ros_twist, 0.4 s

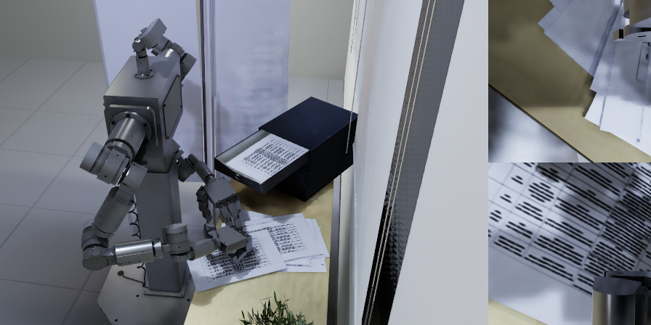R 285 -213 44, -24 7 -97, -91 -35 20, 96, tips -60 -42 149, -90 -150 147, -68 -174 144, -6 -90 64. L 246 -14 26, -10 -5 -99, 88 -46 -7, 95, tips -60 62 142, -80 167 130, -60 197 128, -11 105 32. Camera 491 -1561 1374, -8 82 -56, 99 10 0

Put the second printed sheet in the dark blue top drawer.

right_twist: {linear: {x: -0.051, y: -0.020, z: 0.005}, angular: {x: 0.00, y: 0.00, z: 0.00}}
right_gripper: {position: 0.096}
right_thumb: {thumb_x: 0.000, thumb_y: 0.000, thumb_z: 0.000}
right_index: {index_x: 0.000, index_y: 0.000, index_z: 0.000}
right_middle: {middle_x: 0.000, middle_y: 0.000, middle_z: 0.000}
right_ring: {ring_x: 0.000, ring_y: 0.000, ring_z: 0.000}
left_twist: {linear: {x: 0.000, y: 0.000, z: 0.000}, angular: {x: 0.00, y: 0.00, z: 0.00}}
left_gripper: {position: 0.096}
left_thumb: {thumb_x: 0.000, thumb_y: 0.000, thumb_z: 0.000}
left_index: {index_x: 0.000, index_y: 0.000, index_z: 0.000}
left_middle: {middle_x: 0.000, middle_y: 0.000, middle_z: 0.000}
left_ring: {ring_x: 0.000, ring_y: 0.000, ring_z: 0.000}
